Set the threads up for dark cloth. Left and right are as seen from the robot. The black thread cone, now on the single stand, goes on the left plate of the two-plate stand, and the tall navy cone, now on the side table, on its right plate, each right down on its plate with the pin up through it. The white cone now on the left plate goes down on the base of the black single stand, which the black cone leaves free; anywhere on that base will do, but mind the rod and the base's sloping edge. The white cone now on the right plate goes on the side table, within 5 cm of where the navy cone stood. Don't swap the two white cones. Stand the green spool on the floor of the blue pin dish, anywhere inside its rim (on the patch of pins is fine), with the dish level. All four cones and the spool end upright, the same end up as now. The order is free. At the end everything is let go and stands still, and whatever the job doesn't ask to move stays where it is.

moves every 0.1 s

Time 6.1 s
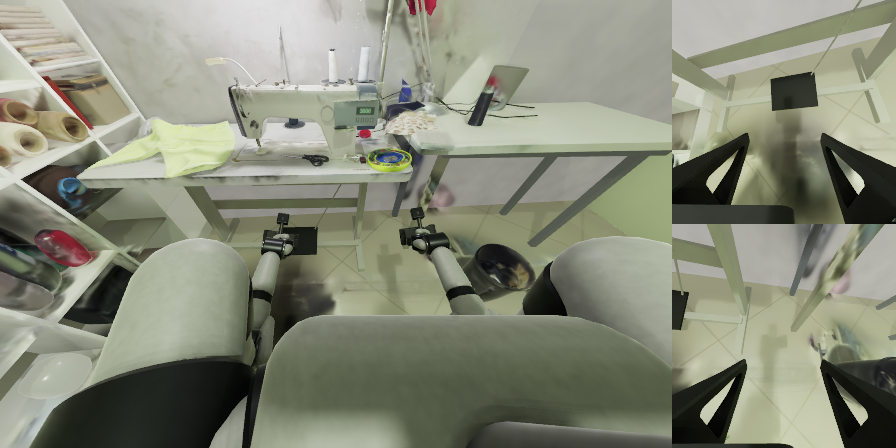C546 R583653386512565575598480502089e575602268 L442658382485567572598522500089e455603266

R500489501502499501500 L501487501503501499500 B500500502
R502475502505499501500 L502474500506502498500
R502459503507498502500 L502457501510504497500
R506453502508498502500 L500451499511505496500
R506449502509497503500 L502449498511506495500
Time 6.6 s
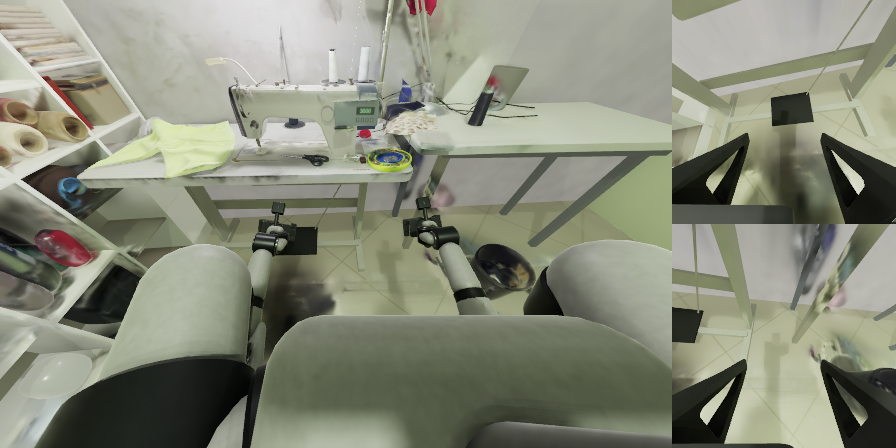C546 R582637388507556582599484502089e577603265 L443638384492556583598519497089e451603261

R504449502509497504500 L503448498511506495500
R504449501508496504500 L503447499511506494500
R503448502508496504500 L504446499511507493500
R502447502509496504500e503499499 L505446499511507493500
R500447502509496505500 L506446500510507493500
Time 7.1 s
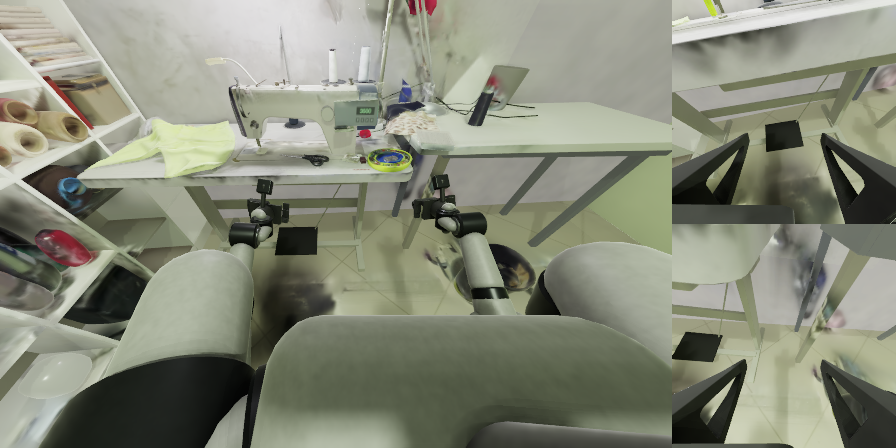C546 R584611389497543590599491507089e580602263 L444609385507538592599510489089e447603257

R499447502508497505500 L508446500509507493500
R497447502507497505500 L509445501508507494500
R495442504508497504500 L511442502507507495500
R495439504509498503500 L512441503507506495500
R493441503508498503500 L514441503506505495500
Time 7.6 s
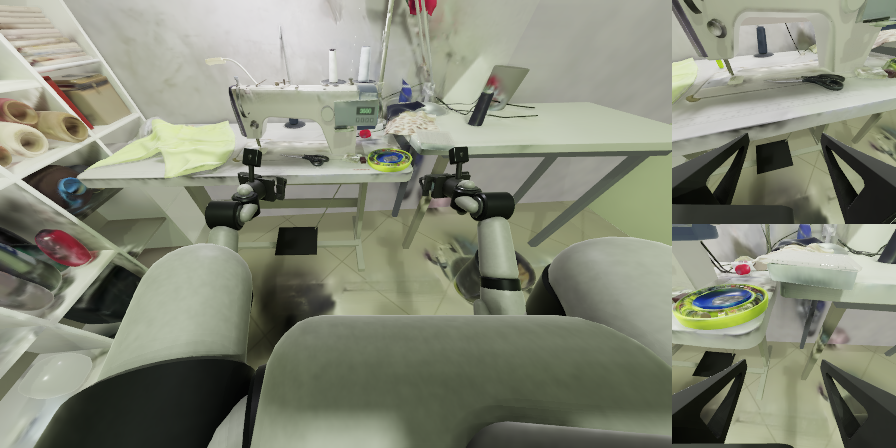C546 R582586390491532594599498510089e580601267 L448582386519525595598503480089e445600262

R492442502508498503500 L516441502506505496500
R491441502508498502500 L517440502505505497500
R490442502507499502500 L518441503504505497500
R490442501507500501500 L519441503504504498500
R489440501508501501500e500484525 L519440502504504499500
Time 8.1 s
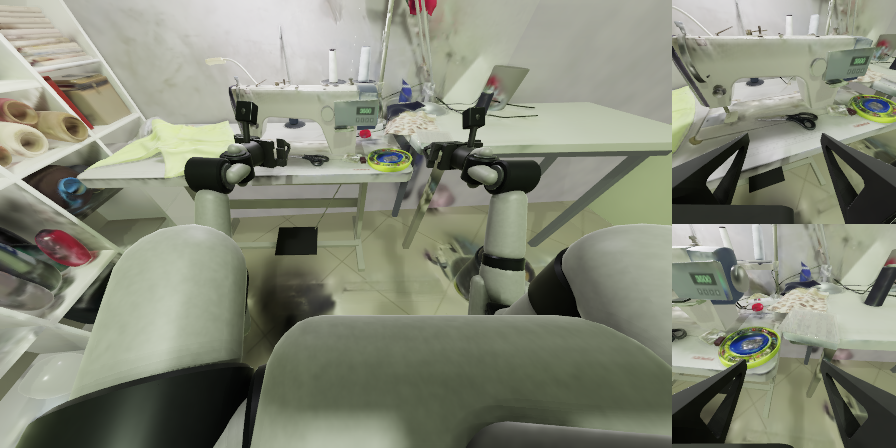C546 R577560391488520597599501513089e579596277 L457555388527519594596501472089e445593276

R489441500507501501500e500482525 L519440502503503499500
R488442500507501500500 L519440503503503499500
R487441500507500500500 L519441503504504498500e499469532
R486441500507500500500 L520443503503504498500e499466530
R486441500507500500500 L518446503502503499500
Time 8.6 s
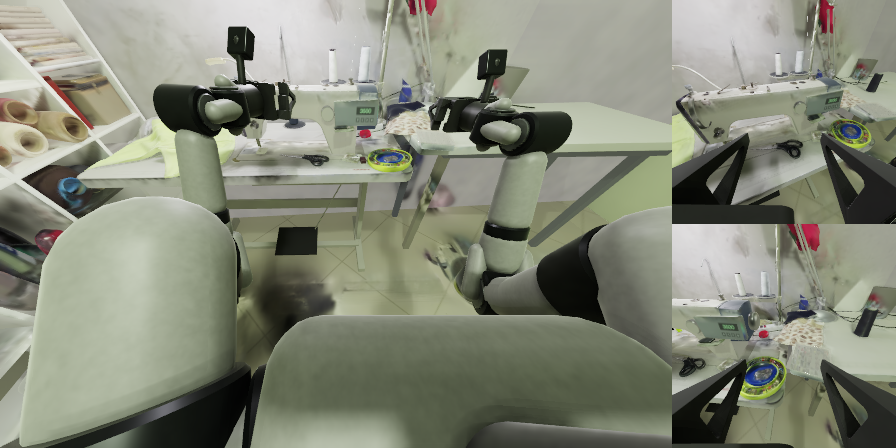C546 R571533391489510599599501511089e577587290 L465526389532513594595501468089e446579292

R485442500507500500500 L519443503503503499500
R487445499506501500500 L520444503503504499500
R488448500505501501500 L521447502502504499500
R490458499505501500500 L517457501501503499500
R493467499504501500500 L514467501501503499500e501473511
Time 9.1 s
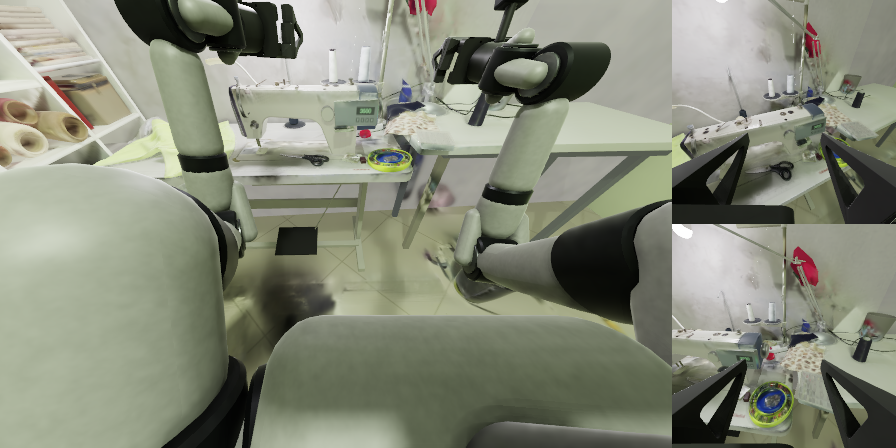C546 R565509391488500599599501512089e572575300 L473500390537509593593501463089e450562303

R498484500 L508485501e497486503
R501495500 L502498501
R502498499 L499502501
R503499500 L500502500
R502498500 L500502500
R502498500 L501502500
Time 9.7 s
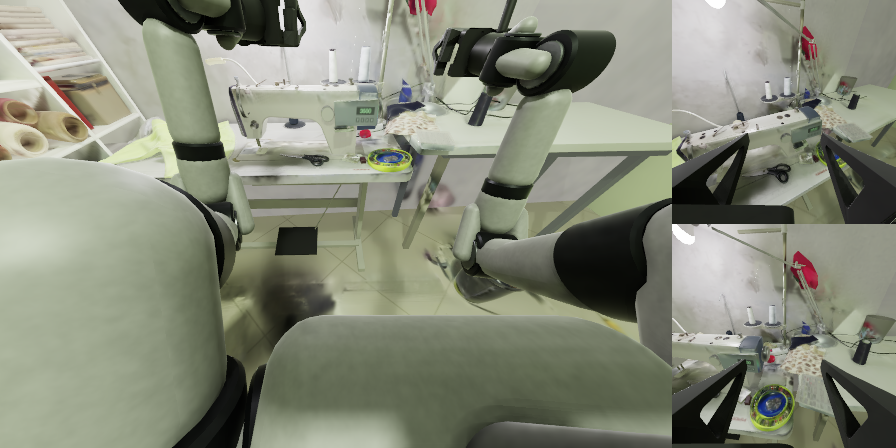C546 R565507391489500599599501511089e572573302 L474498390538509592592500462089e449558304

R501498499 L500502501
hold
hold
Re515497497
Re529493493
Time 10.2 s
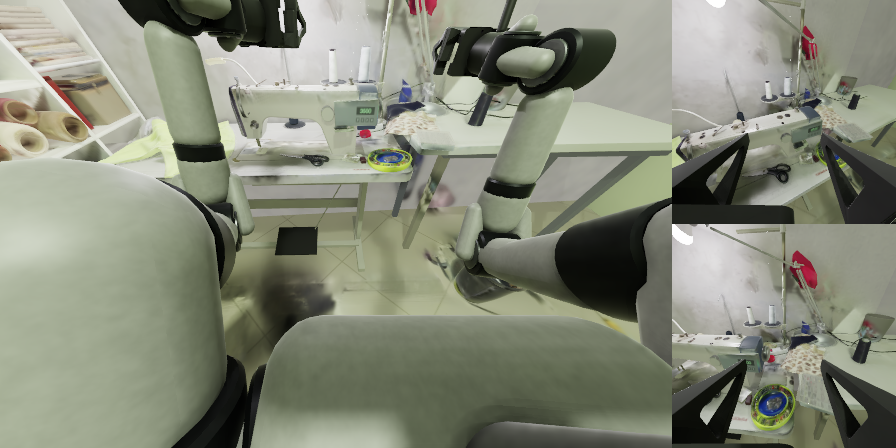C546 R564507391489500599599502511089e573573301 L474498391538509592592500462089e449558304

R502499500e538489490
R502501500e528491490
R503501501e517492491
R504500501e514492489
R503500500e515490486
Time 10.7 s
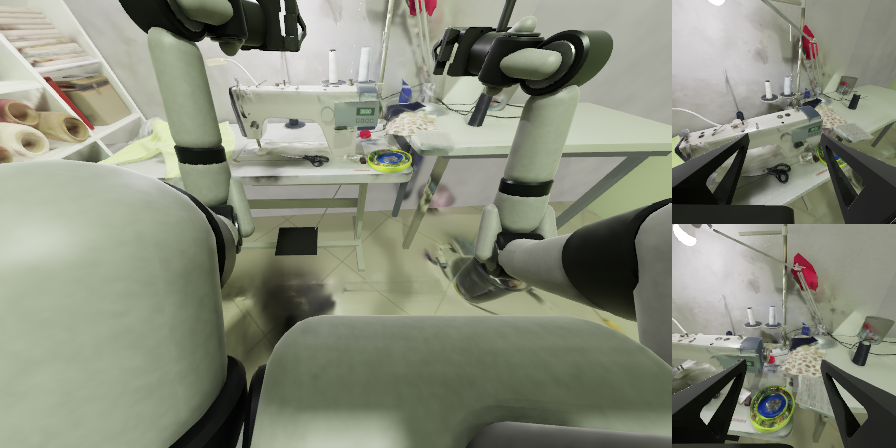C546 R567508391490499599599500510089e583572299 L476501391538510592592500461089e451560304

R503502500e515489485
Re512489487 L499493499
R499498499e510490488 L500496498
R499503500e509492486
R500503500e509493486 L501504500
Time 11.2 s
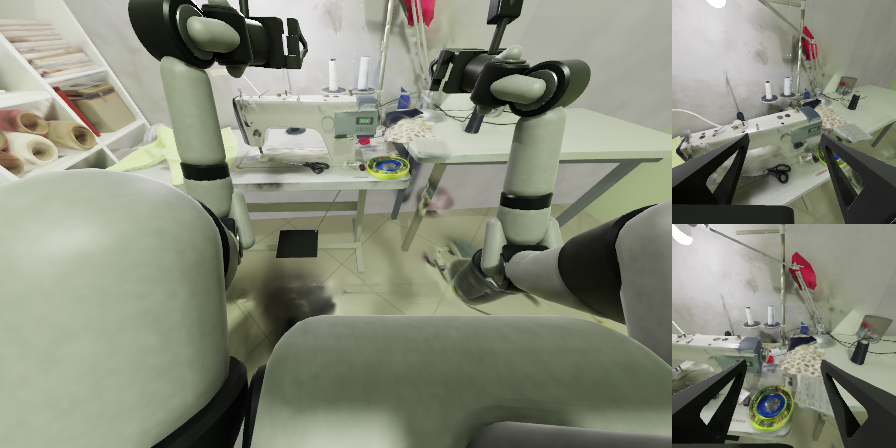C546 R564516391490500600600501510089e583576294 L473508390539510592592500461089e446566301

R500503500e509491486 L500503500
Re509491486
R500502500e508490485
Re508490485
R500502500e508489485
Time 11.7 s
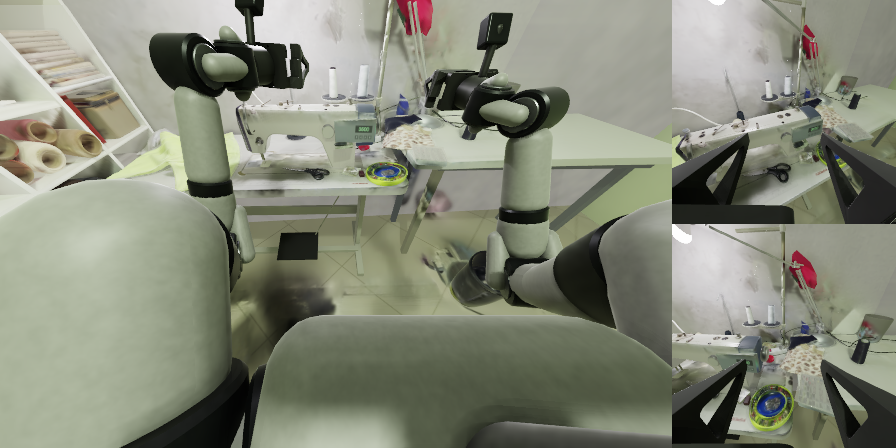C546 R565523390490501599599501510089e587580289 L474515390538510592593500462089e447571297

Re507489487
Re507490487
R500504500e508490486 L501503500
R500503500e508490486 L500503500
R500503500e508488486 L500502500
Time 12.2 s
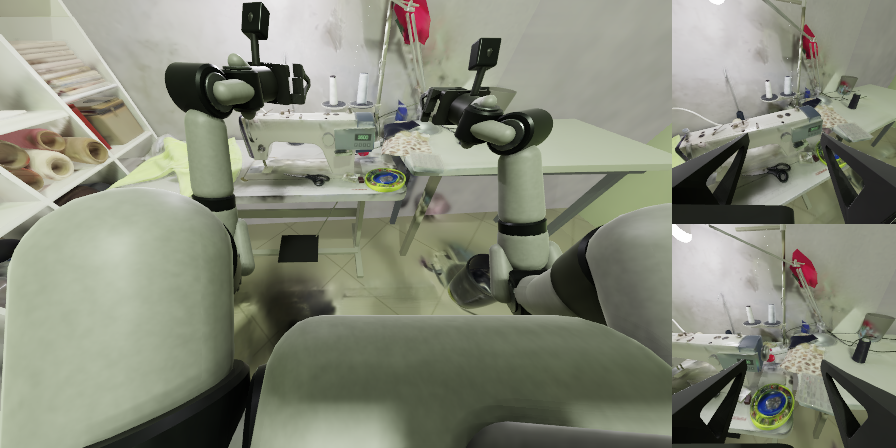C545 R565529393490501599599501510089e588582288 L474520393538510592592500462089e446575297

Re507488488
Re507488488
R500503499e508489486 L501503499
R501505500e508487486 L500505500
Re507487489
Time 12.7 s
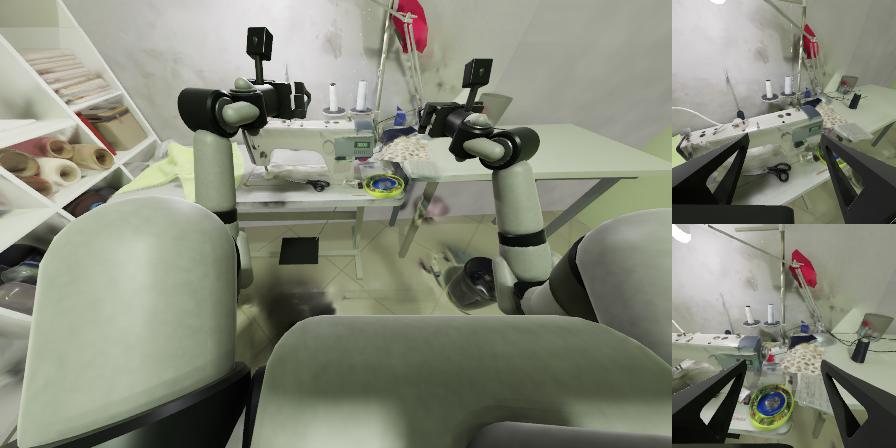C546 R567535393490501600600501510089e592583283 L475526393538510592592500462089e447579292

Re506487489
R499503500e507487487
R500505500e507486487 L500504500
Re506486489
Re507485489
